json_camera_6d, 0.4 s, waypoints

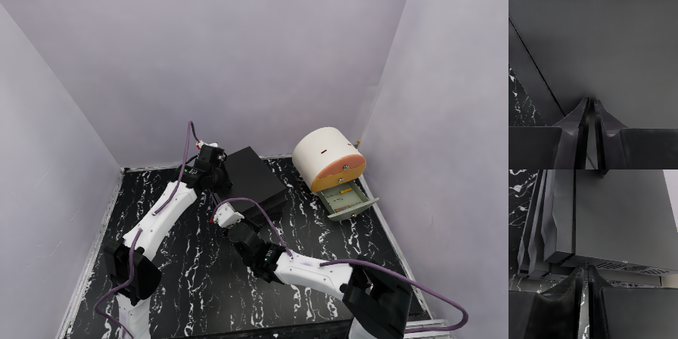R -34 159 797, -29 -50 82, 72 -68 -16, 4. L -94 52 852, 19 -4 98, 93 -31 -19, 6. Camera 873, -3 -65 -76
{"right": {"position": [-0.034, 0.159, 0.797], "rotation": [-0.635, -0.539, -0.553, 0.716, -0.679, -0.162], "gripper": 0.004}, "left": {"position": [-0.094, 0.052, 0.852], "rotation": [-0.309, -0.951, 0.023, 0.932, -0.307, -0.194], "gripper": 0.006}}

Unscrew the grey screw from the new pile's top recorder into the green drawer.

{"right": {"position": [-0.038, 0.159, 0.797], "rotation": [-0.872, -0.233, -0.430, 0.443, -0.750, -0.491], "gripper": 0.000}, "left": {"position": [-0.093, 0.059, 0.859], "rotation": [-0.303, -0.952, 0.043, 0.934, -0.306, -0.183], "gripper": 0.007}}
